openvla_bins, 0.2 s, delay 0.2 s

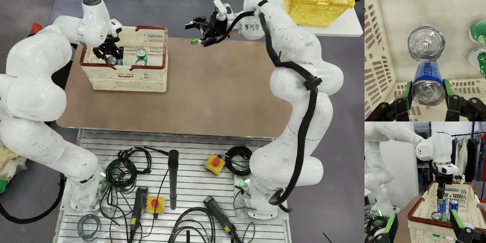R 25 -373 1085, -95 27 -15, -31 -86 40, 87. L -339 -290 1228, -3 44 90, 100 3 2, 54. Camera 1130, 2 -43 -90

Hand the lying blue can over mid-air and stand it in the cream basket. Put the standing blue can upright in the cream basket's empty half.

132 127 129 128 128 128 254 128 130 133 128 128 128 40
